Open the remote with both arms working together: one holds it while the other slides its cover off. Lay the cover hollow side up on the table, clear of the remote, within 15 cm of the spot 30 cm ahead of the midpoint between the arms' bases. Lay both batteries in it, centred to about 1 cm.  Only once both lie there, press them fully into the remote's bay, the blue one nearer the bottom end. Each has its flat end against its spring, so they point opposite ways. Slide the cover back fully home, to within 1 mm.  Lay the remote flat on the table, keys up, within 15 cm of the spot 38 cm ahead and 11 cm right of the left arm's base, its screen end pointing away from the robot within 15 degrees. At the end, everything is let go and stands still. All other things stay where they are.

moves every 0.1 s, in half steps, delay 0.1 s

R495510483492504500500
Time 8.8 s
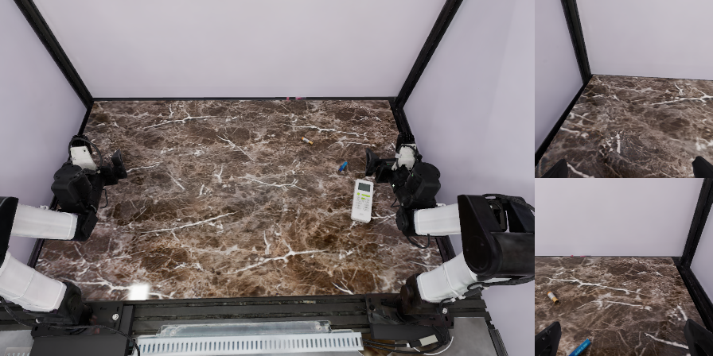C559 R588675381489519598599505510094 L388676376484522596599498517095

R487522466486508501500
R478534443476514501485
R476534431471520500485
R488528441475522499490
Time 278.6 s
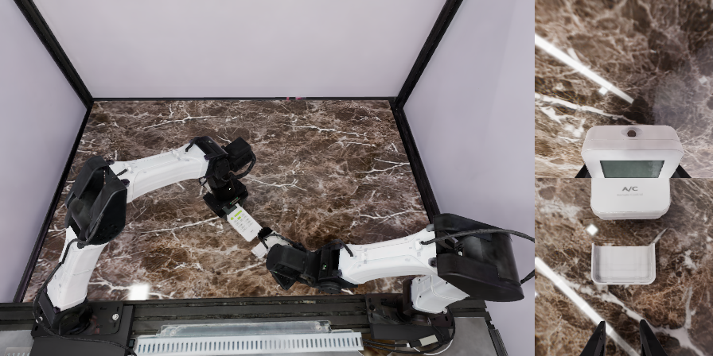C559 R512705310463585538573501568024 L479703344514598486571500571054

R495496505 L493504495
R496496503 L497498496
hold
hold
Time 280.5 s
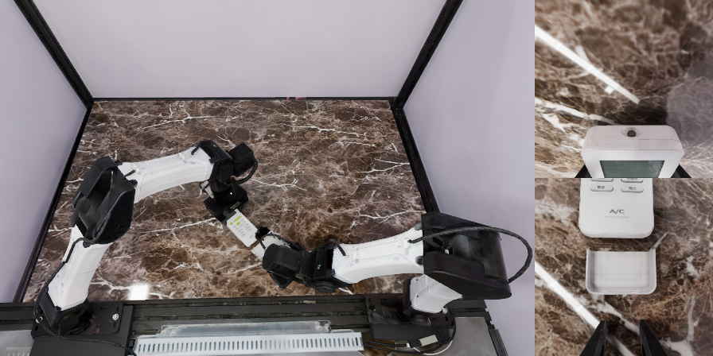C559 R511707312464584540573499568024 L478705342511598483571504570054

R482500512 L505506503
R485496507 L505506503
R491494504 L505506503
R492496502 L502506502
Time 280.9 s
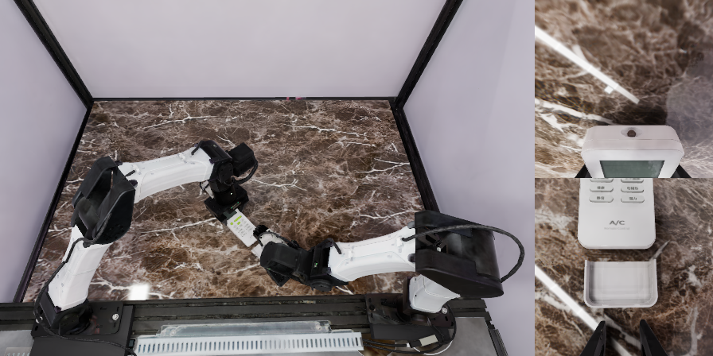C559 R509707313464584540573499568024 L479705342512598483571504570054

R494496501 L500506502
R494496501 L498506500
R494496501 L496506499
R494496499 L495506497
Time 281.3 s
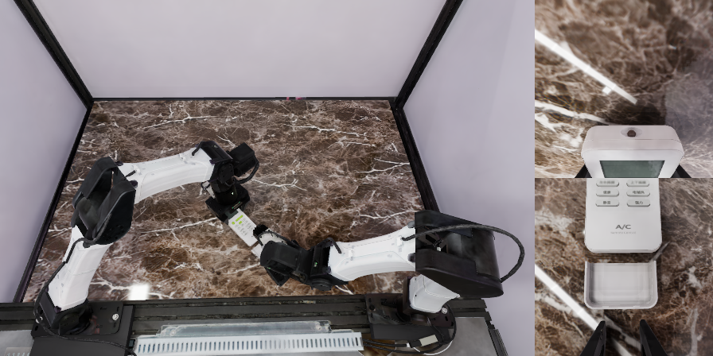C559 R509707313463584540574500568024 L480705342512598485571502570054

R496498499 L495506497
L495504495
L495504495
L495504497
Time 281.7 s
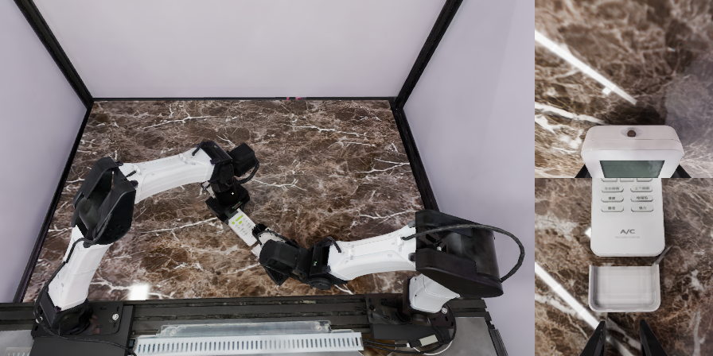C559 R508707313463584539573501568024 L479706342512598485571503570054

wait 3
R500502502 L503500495
R499502504 L508502490496500501490
R497502507 L514502487
R494502509 L517502482
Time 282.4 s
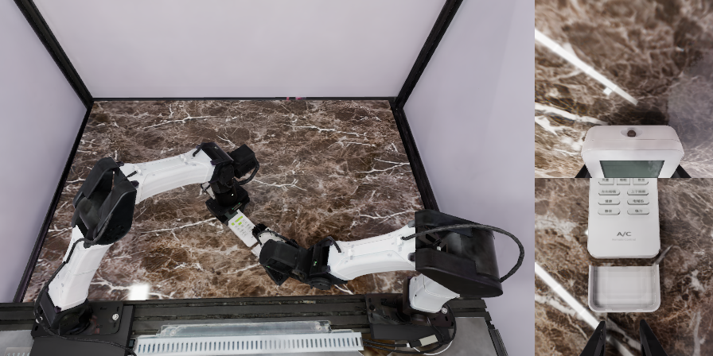C559 R508707313463584539573501568024 L479707341511598484571504570054

R493500507 L521500484
R493498504 L523504483
R494498501 L525504481
R496498501 L524504479
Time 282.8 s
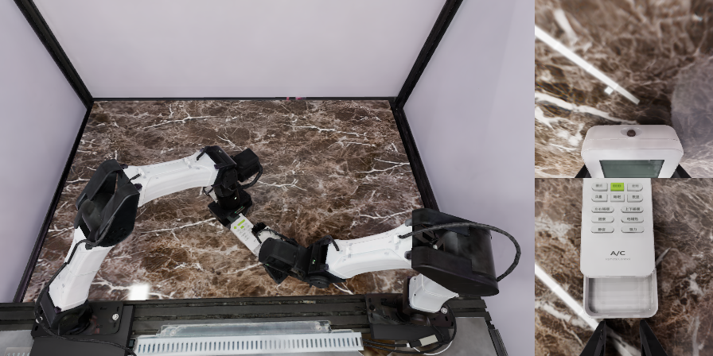C559 R508708314463584540574500568024 L481707339511598484571504570054

R496498499 L526504478
R496498501 L526504478
R493498504 L526504478
R491498506 L525502481
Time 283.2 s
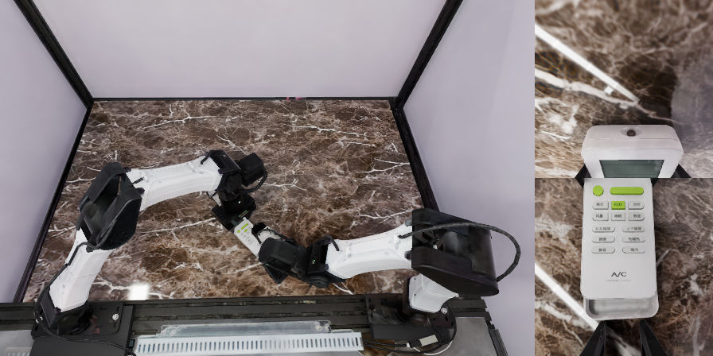C559 R508707314463584539573501568024 L484707336510598484571504570054

R493500505 L520502486
R495500507 L520502486
R494498509 L523502481
R492496510 L525502481
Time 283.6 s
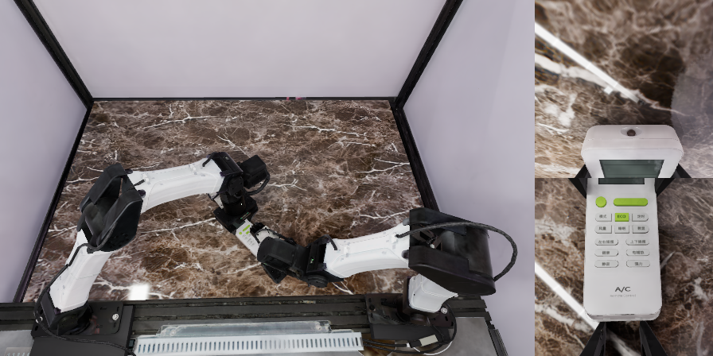C559 R507708315463584539573501568024 L485707335510598484570504571054

R490496512 L523502481
R490496512 L521504484
R490496512 L521504484
R490496512 L521504484
